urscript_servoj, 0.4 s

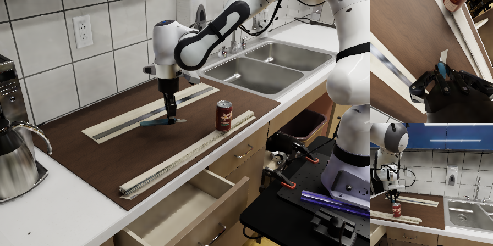R joints -32 38 48 -111 -35 130 -19, 587 133 256, -5 1 -100, -78 63 4, 28. Camera -171 959 881, 56 -67 -50, -77 -64 0
servoj([-0.5589, 0.6656, 0.8345, -1.9378, -0.6091, 2.2681, -0.3289])
rq_move(172)

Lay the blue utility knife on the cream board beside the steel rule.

servoj([-0.5460, 0.7578, 0.7957, -1.7564, -0.6529, 2.1809, -0.5427])
rq_move(254)
